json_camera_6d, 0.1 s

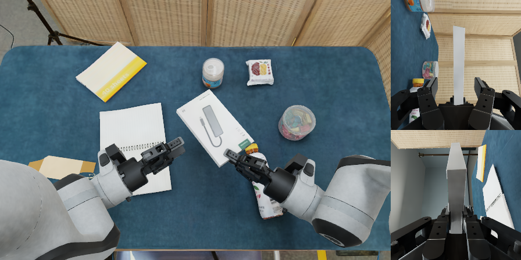R 90 68 671, -85 -49 21, 0 40 92, 14. L -43 44 687, 84 -50 20, -1 -37 -93, 56. Camera 824, -1 -37 -93
{"right": {"position": [0.090, 0.068, 0.671], "rotation": [0.534, -0.777, 0.333, 0.004, 0.396, 0.918], "gripper": 0.014}, "left": {"position": [-0.043, 0.044, 0.687], "rotation": [-0.536, -0.782, 0.317, -0.005, -0.373, -0.928], "gripper": 0.056}}

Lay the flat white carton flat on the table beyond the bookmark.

{"right": {"position": [0.082, 0.066, 0.676], "rotation": [0.546, -0.779, 0.309, 0.005, 0.372, 0.928], "gripper": 0.000}, "left": {"position": [-0.043, 0.044, 0.687], "rotation": [-0.536, -0.782, 0.318, -0.007, -0.372, -0.928], "gripper": 0.057}}
